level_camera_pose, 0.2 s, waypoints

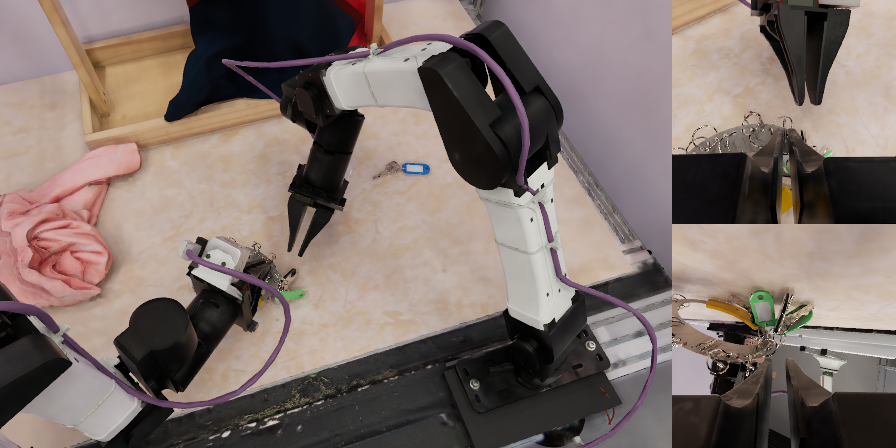R -58 657 367, -31 80 -51, 94 17 -31, 12. L -107 642 323, 48 11 87, 88 0 -48, 6. Camera 724, -1 85 52, 100 1 0
R485664342469580449594517469012 L473660331548511587588500452006

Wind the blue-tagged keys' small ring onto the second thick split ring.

R490667344472588462596527493012 L473660331548512587587500451000
